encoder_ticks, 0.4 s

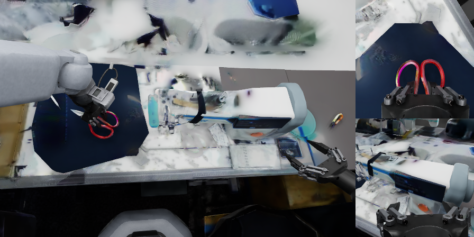R joints -132 49 110 123 52 -35 -54, 303 -438 247, 75 32 -58, 40 -92 2, 90. L joints 117 72 -52 -94 -52 -1 40, 460 142 65, -6 -9 -99, -86 51 0, 28. Camera 152 3 829, 39 -15 -91, -7 -99 14
547,2607,3298,3446,2640,1653,1432,90,3376,2871,1452,975,1454,2041,2506,28

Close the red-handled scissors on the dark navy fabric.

547,2607,3298,3446,2640,1653,1432,90,3371,2824,1466,963,1791,1779,2476,0
